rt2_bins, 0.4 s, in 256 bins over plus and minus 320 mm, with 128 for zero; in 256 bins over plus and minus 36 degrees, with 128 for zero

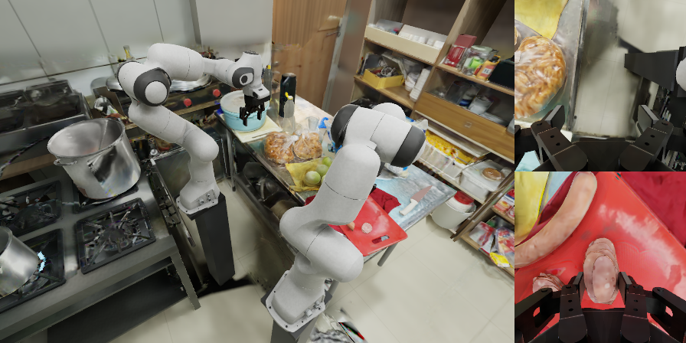R 518 -217 81, 3 -1 -100, 39 -92 2, 40. L 330 335 314, -1 0 -100, -100 0 1, 85. Camera -389 -502 976, 49 55 -67, 74 -67 0

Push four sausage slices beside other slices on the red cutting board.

0 128 128 119 127 128 127 136 128 128 128 128 128 128 0
